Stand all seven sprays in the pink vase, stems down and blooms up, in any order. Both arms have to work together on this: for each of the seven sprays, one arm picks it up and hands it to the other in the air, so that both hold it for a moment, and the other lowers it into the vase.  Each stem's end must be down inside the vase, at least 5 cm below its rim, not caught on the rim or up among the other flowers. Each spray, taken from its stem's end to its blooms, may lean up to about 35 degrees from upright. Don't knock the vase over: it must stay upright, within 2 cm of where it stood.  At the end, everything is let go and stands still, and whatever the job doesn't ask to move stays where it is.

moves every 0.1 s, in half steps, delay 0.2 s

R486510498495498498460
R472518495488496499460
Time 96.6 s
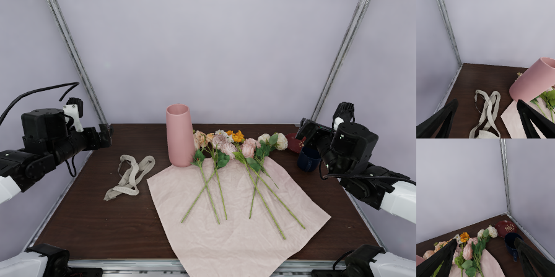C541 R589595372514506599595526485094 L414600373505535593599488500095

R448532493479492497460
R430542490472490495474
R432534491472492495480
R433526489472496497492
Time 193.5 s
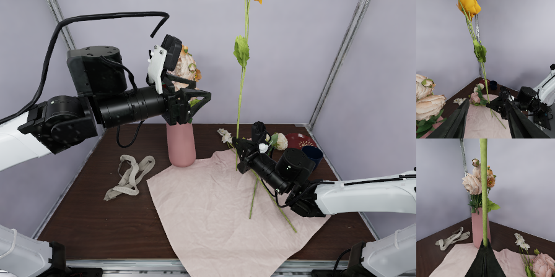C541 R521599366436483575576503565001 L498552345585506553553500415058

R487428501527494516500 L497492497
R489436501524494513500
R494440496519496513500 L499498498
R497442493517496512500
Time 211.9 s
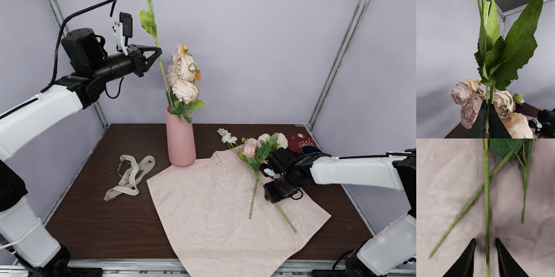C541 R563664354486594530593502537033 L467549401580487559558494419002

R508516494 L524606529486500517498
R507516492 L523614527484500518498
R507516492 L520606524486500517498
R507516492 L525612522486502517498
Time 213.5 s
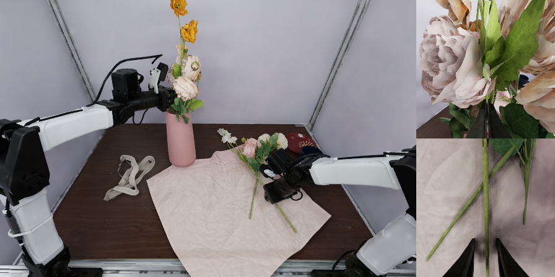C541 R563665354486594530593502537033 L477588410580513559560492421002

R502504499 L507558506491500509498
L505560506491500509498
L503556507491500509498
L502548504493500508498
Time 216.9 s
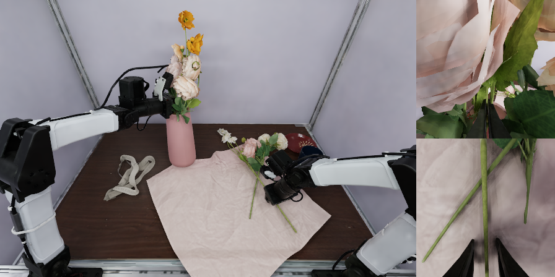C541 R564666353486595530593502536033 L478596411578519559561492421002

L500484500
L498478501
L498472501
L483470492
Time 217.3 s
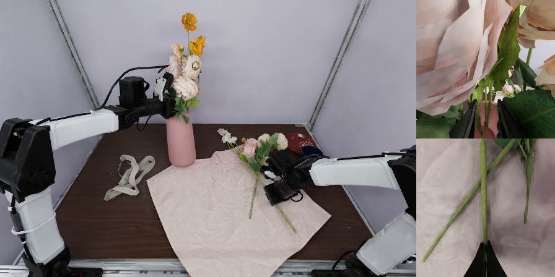C541 R564666353486595529593502536002 L478597411579519558560492421032

L469470481
R502490499503502501498 L448466462
R502484499505502502498 L428462443
R504480498505502502498 L427458445
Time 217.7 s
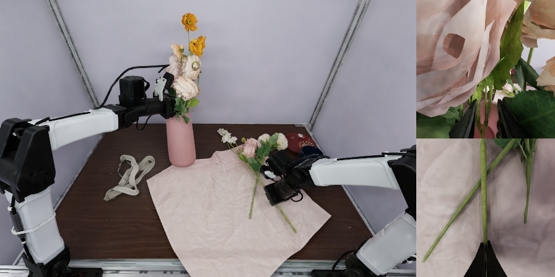C541 R564666353486595529593502536002 L478597410579521558560491421032

R503462497510504507498 L424450444507500497500
R503442497515506509498 L429452440507502497500
R503426497519508513498 L426462430
R502440499516506510498 L444468449
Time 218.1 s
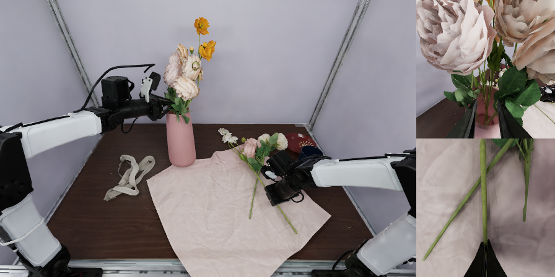C541 R564665353485594531593503535002 L468594402578520559561491421032

R498440496518506510498 L468456440504504498526
R491440491518506511498 L491454432503504497526
R485430487524506513498 L500456414501506497518
R485436491523504512498 L500460428
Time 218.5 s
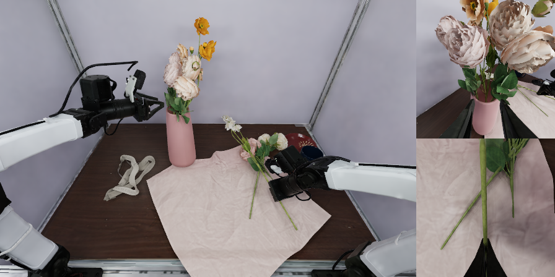C541 R564657353480590539594507533002 L460589395578518559561493421048

R483434497525506513498 L513454428503504497500
R483438497525508513498 L519458430502502495500
R480430494529508515498 L525464425
R480434500526506514498 L518470439
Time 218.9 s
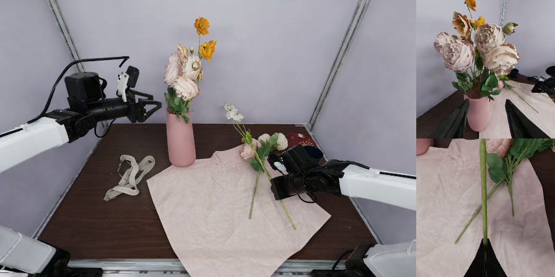C541 R561649351474584547594510533002 L461582385580515557559495419058

R476418504533508520498 L524452427499498494500
R470406507539508524498 L532442415499496494500
R461392507548506529498 L552430402500498491500
R458378510554506532498 L560416396502498490500
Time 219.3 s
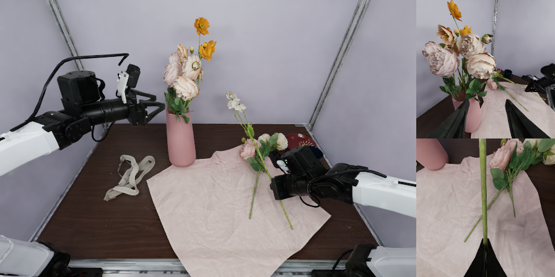C541 R558642349470578555594513533002 L467576373582513555556496417058

R462376517558506535498 L566402413504494489500
R463378519558506535498 L569396429504490489500
R466390522552506531498 L563408449504488489500
R466396522549504530498 L556428468500486491500
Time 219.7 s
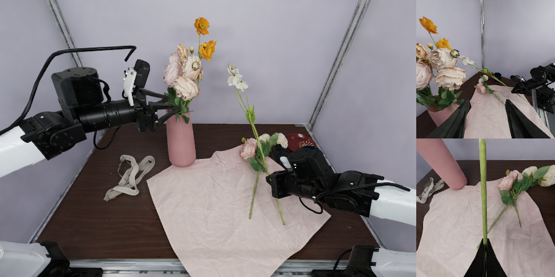C541 R551630349460560569591518537002 L480565355586510549550497413058

R469402523546504528498 L549446482498486495500
R477420517539502522498 L530460493498486495500
R471412518545498521498 L527454488499488494500
R463402519550496523498 L524450485501490493500
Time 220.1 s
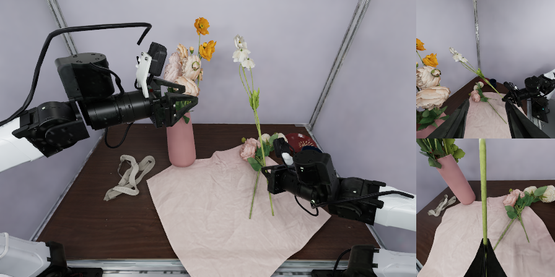C541 R546621351454543578589522541002 L492555347587506549550499413058

R451394522557492524498 L517452488501492493500
R444388526563490526498 L505462496499492494500
R440384527564488526498 L489478505498492495500
R439380526567488527498 L487482506498492495500
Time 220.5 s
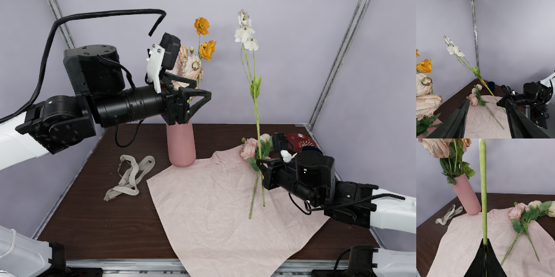C541 R540614355449526582586521547002 L498551344586505550550499414058

R438376524569484526498 L489480505499494494500
R443378519566484525498 L490478502499496494500
R456386514558486522498 L492478501499496494500
R465388509553488520498 L492478501499496494500
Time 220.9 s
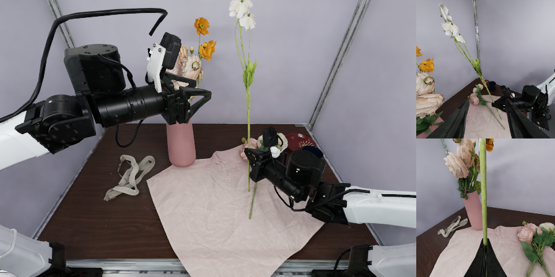C541 R530607361443504582581515556002 L498551344585505552552499415058

R470386507549490520498 L492478501499496494500
R474388505544492520498 L492478501499498494500
R477398504541492519498 L492478501499498494500
R481408502536494517498 L491480500499498494500
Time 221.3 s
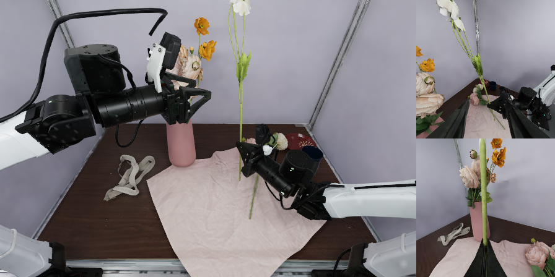C541 R524602364438490578577508563002 L498551345585505552553499415058

R485418500531494515498 L494484501498498495500
R487420500530496513498 L494484501
R487420500528496514498 L494484501
R487424500528496514498 L494484501
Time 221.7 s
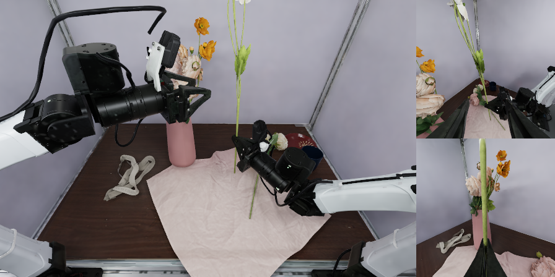C541 R521598366436481575575504566002 L498551345585505553553499415058

R488430499525496513498 L494486501
R494436496522498510498 L494486501
R498438495520498511498 L494486501
R500440496518500510498 L494488501
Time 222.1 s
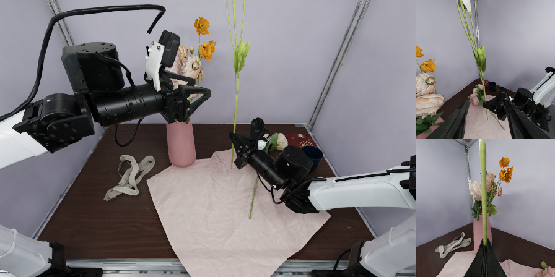C541 R519596367435476572574502567002 L498550345585505553553499415058

R500442496516500510498 L494488501
R500444496516500510498 L494488501
R500444496516500510498 L494488501
R501444497515500509498 L496490500
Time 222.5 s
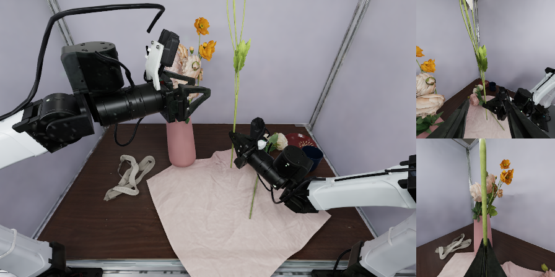C541 R519595367435475572574501567002 L498550345585505553553498415058

R501446497515500509498 L496494502
R500448496513500509498
R500448496513500509498
R500448496513500509498
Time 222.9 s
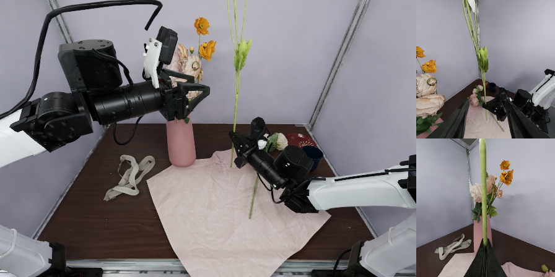C541 R519594367435475572574501567002 L497549345585504553553497415058

R500448496513500509498
R500448496513500509498
R500448496513500509498
R501452497512500508498
R503466497510500507498
R503480497506500504498
R500490496
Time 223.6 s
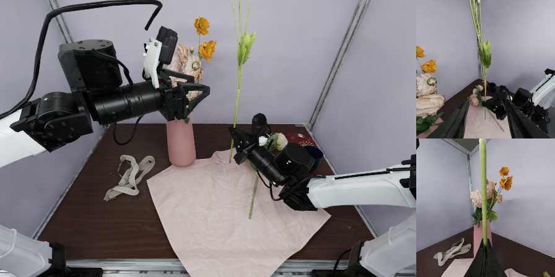C541 R519590367436470571574501567002 L497549345585504553553497415058

R501494497
R501494497
R502496499
hold
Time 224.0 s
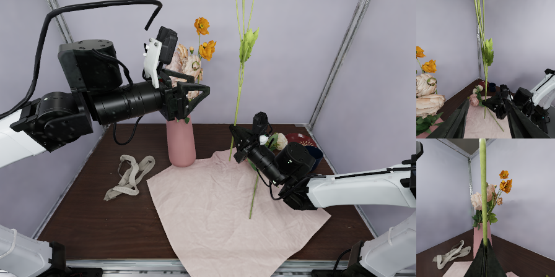C541 R519588367436468570574500567002 L497549345585504553553497415058

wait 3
L512498508
L525500517
L550500532503500501500
L574506546
L564508539
L563506542505500502500
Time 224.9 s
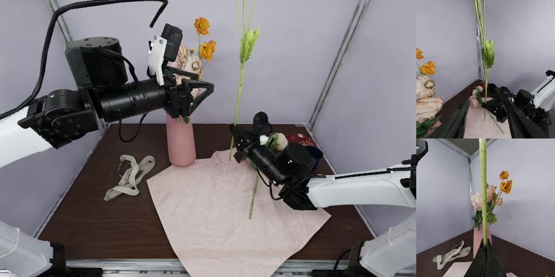C541 R519588367436468570574500567002 L501548347585504553553497415058

L558498540507500501500
L545482530507500497500
L546490534506500499500
L543500531
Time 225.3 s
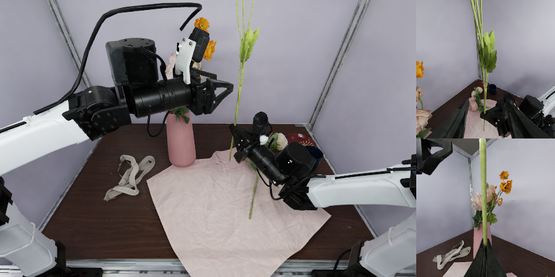C541 R519588367436468570574500567002 L511550352585505553553497415058

L538496531
L537504529
L532510527
L527510525502500505500
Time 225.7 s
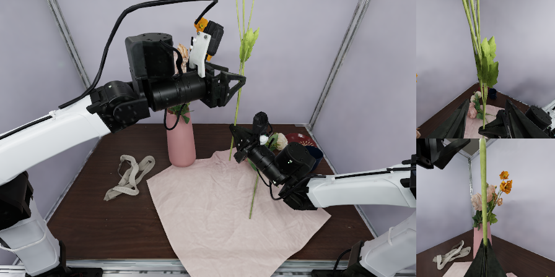C541 R519588367436468570574500567002 L517548356585503553553497415058

L523514522502500505500
L518516520503500507500
L518516520503500507500
L518514520502500505500
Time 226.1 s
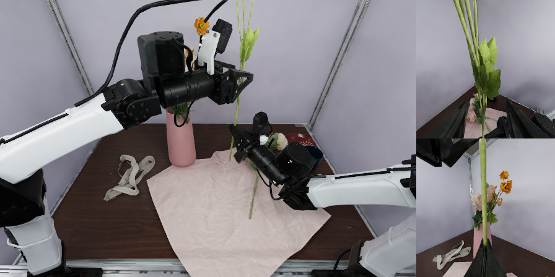C541 R519588367436468570574500567002 L521548359585502553553497415058

L519514522501500506500
L515516519501500506500
L510516517501500508500
L506518513501500508500
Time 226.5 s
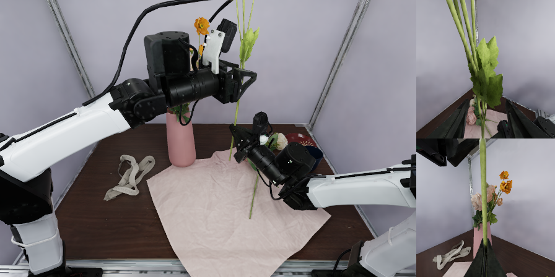C541 R519588367436468570574500567002 L524548360585501553553498415058

L503516512501500506460
L503514512501500506460
L503516512501500506460
L507516506501502506481
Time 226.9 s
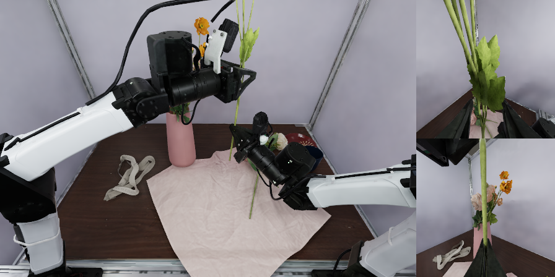C541 R519588367436468570574500567002 L524548361584502554554498416032

L511518504501504508488
R500504500 L512520501502504510495
R501504502 L512520501504504509500
R499504503 L510520502504504509500
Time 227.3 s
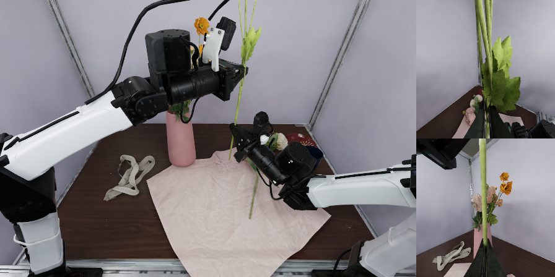C541 R519587367436467569574500568002 L523547362584501555555496416005

R501504502 L510520502504502509497
R498504501 L510520502504502509497
R499506503 L510522502504502509497
R501504502 L510520502504502509497
R502504504 L510520502504502509497
R501504502 L510522502504502509497
R501504502 L510520502505502511497
R498504501 L510522502505502511497
R499504503 L510520502505502511497
R501504502 L510520502505502511497
R501506502 L510520502505502511497
R501504502 L510520502505502511497
R501504502 L511520504505502511497
R501504502 L510520502504502509497
R499506503 L508520503504502509497
R499506503 L508520503504502509497
